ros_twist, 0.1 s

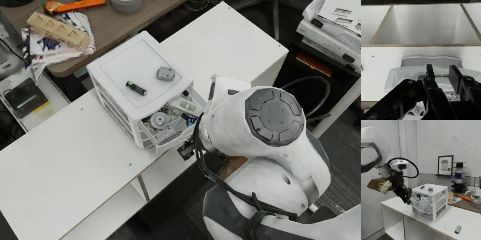R 505 -71 153, 38 -6 -92, 4 100 -5, 28. Camera 315 141 786, 35 -30 -89, -65 -76 0

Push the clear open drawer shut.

twist: {linear: {x: 0.078, y: -0.005, z: 0.004}, angular: {x: 0.01, y: -0.05, z: -0.01}}
gripper: {position: 0.028}
